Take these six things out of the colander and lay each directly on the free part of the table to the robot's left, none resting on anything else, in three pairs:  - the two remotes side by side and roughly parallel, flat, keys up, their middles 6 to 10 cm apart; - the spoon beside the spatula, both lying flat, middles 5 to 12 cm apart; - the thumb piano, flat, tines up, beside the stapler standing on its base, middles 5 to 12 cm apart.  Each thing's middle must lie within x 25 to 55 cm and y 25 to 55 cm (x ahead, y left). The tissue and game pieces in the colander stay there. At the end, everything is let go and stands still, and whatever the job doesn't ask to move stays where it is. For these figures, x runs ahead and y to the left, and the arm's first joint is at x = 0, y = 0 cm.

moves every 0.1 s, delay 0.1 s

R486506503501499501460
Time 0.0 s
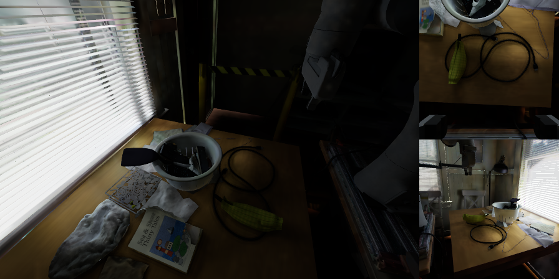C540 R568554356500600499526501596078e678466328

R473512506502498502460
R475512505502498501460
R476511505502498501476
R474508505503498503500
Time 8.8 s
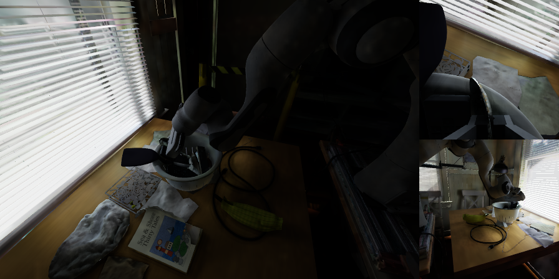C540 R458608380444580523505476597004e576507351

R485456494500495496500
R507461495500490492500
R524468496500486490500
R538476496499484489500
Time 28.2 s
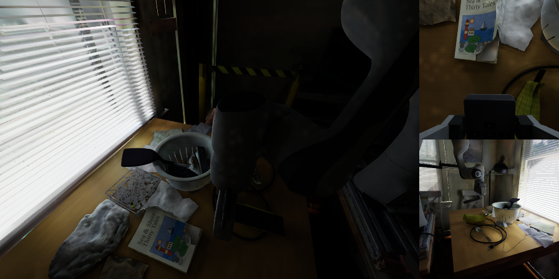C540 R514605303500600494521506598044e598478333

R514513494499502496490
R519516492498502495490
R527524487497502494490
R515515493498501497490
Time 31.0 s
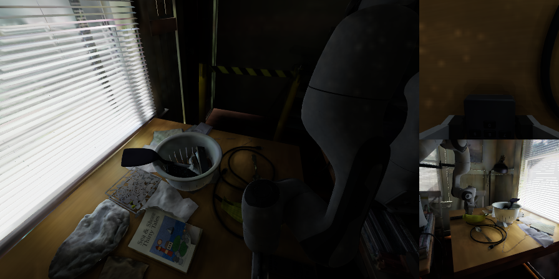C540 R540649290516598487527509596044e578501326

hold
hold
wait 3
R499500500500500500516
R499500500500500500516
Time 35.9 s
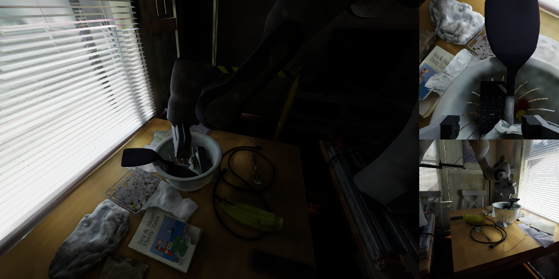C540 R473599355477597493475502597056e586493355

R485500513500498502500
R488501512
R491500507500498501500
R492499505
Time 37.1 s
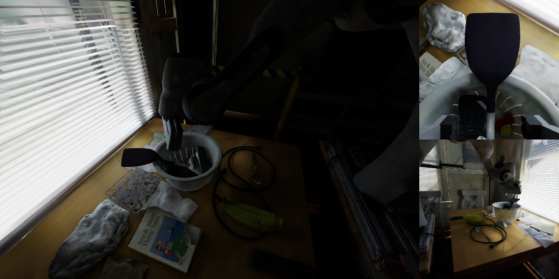C540 R464599362474596492470499596056e582499358

hold
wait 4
R497509500500500500493
R495517499500499500493
R493523499500499500486
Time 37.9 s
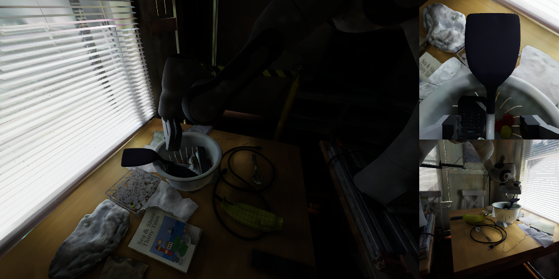C540 R464601362474596492470500595048e582500358

R493522499500500500486
R493519500500500499486
R493519499
R494518499500499499496
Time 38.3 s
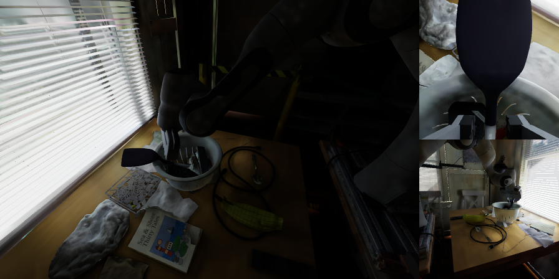C540 R461611362474596491469501595029e577508359

R495515499
R497508500
R497506500500500500506
R497507499
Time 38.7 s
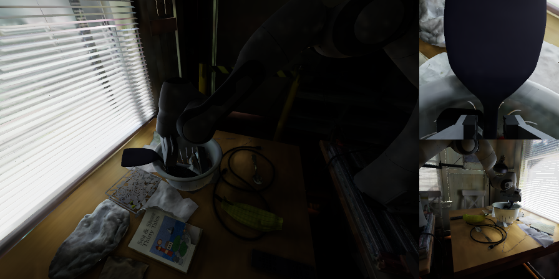C540 R460616362474596491469501595023e575513359

R497509499
R498506499
R498503500
R499504499
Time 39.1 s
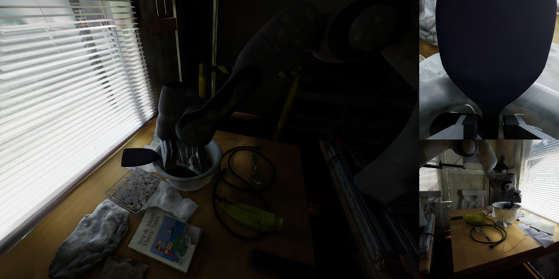C540 R459619361474596490469501595023e574515359

R498508499
R498507499
R498503500
hold
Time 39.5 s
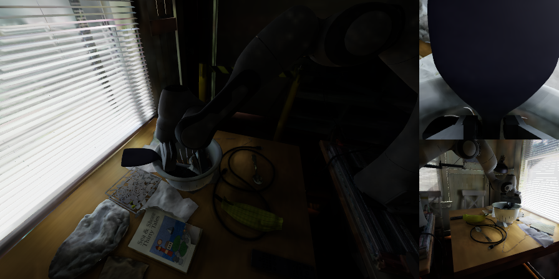C540 R458621361474596490469501595023e574517359

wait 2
R500499500501500500493
R500499500501500500493
R500499500500500500488
R500499500500500500490
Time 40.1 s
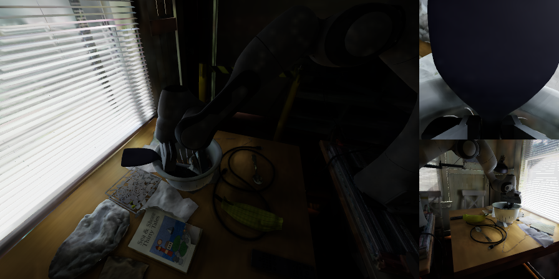C540 R458621361475596491468500595016e573517358

R500499500500500500490
R500499500500500500491
R500499500500500500495
R501500500500500500495
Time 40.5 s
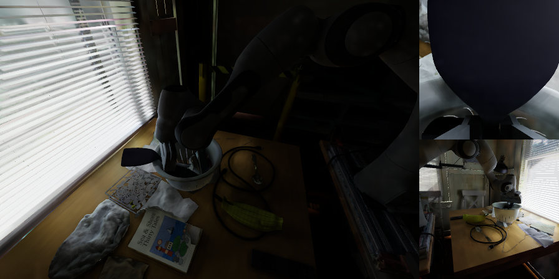C540 R458621361474596491468500595014e573517358

R501500500500500500495
hold
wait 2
R501495500499500503490
R502489501497500507490
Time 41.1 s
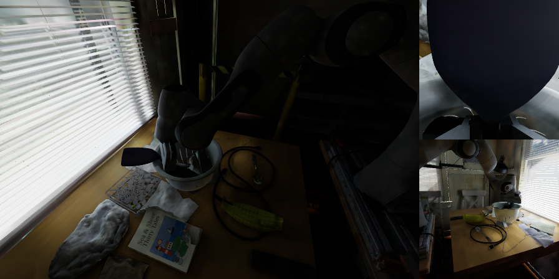C540 R458621361474596491468500595014e574516359

R503484501496500510490
R503484500497500509490
R496482497497500508490
R489480494497500508490
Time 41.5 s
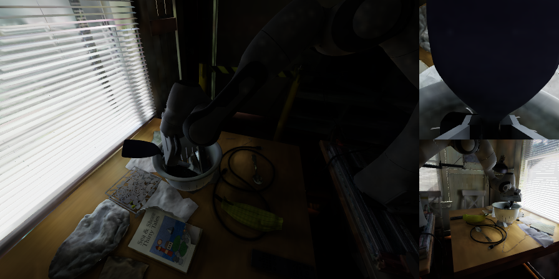C540 R458614361461591487469500595014e577512362

R482475494497500508490
R479473494498500507490
R474468491497499508490
R472465490497499508490
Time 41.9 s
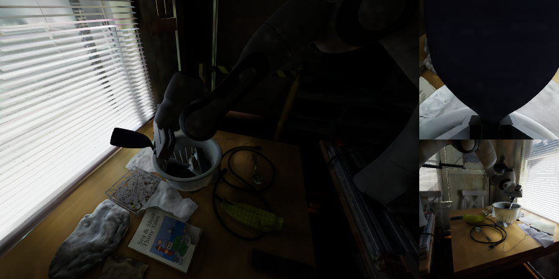C540 R450602358451586484469500595014e577510362

R473460491500500499490
R474456492503500489490
R483469495503500490490
R492489499
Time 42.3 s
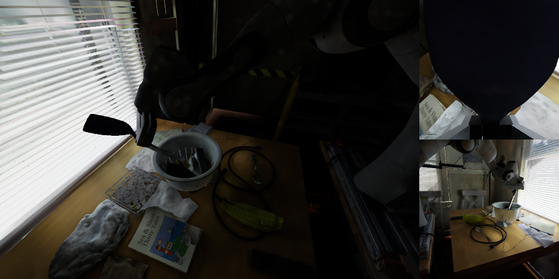C540 R440583354457589485468501595014e576510358

R502513506
R500508503
R498495497
R500498499
